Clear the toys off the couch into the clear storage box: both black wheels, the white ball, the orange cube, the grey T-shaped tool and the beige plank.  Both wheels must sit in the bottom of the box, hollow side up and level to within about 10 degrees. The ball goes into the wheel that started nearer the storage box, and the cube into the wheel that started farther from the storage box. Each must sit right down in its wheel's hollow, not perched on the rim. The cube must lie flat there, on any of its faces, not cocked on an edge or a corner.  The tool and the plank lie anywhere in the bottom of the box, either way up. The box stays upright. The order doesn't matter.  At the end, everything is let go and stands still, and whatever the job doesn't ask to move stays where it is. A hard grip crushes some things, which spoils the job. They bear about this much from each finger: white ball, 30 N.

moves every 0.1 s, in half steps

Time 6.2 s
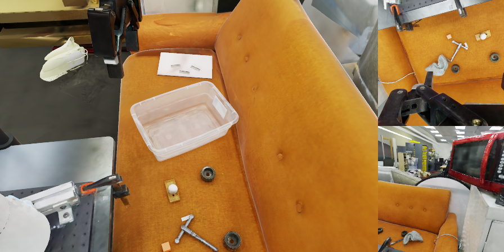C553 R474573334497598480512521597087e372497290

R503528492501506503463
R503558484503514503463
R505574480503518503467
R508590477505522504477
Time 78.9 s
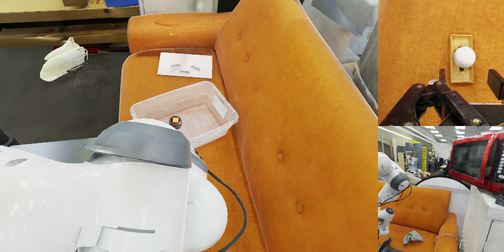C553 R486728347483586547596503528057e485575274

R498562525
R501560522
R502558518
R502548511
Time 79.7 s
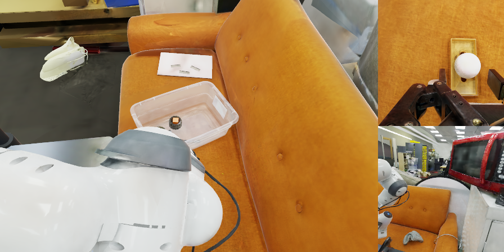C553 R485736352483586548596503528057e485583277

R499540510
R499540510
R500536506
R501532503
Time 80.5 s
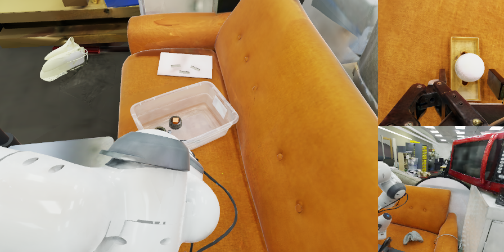C553 R485741353483587547596503528057e485588280

R499506502
hold
hold
R501496498
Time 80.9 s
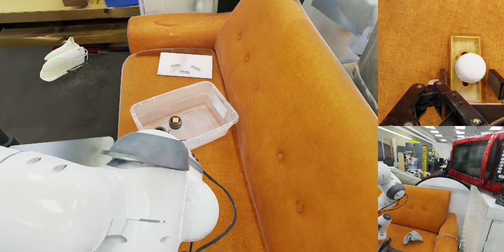C553 R485742353484587547596503528057e484589280

R500496500
R498496499
R498496499
R498496499
R498496499
R498496499
R498496499
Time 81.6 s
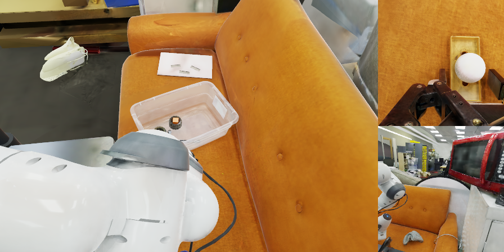C553 R485742353484587547596503528057e484589280

R498496499502500501460
R498496499502500501460
R498496499502500501460
R498496499502500501460
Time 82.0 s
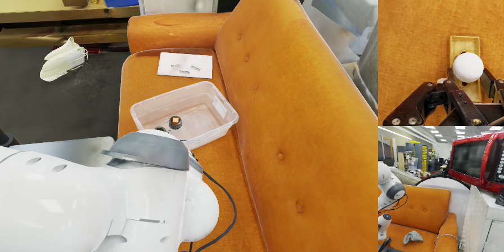C553 R485742353484587547596503528039e484589280

R499496497502500501461
R499496497500500500461
R500496500500500500461
hold
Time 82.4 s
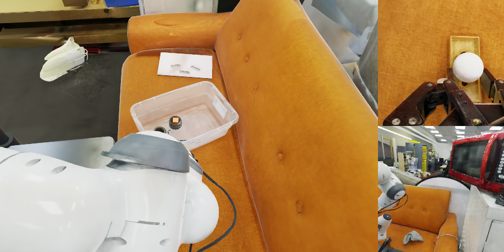C553 R485742353483587547596503528039e484588280

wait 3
R505460493498498499490
R506424483498496499490
R505384485489490496490
R505354487481484493490
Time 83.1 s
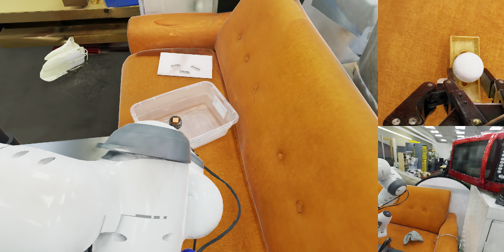C553 R486734352484587546595502531039e485579281

R499338496475478491490
R493330502469474491490
R490332518466472488490
R488336528466472488490
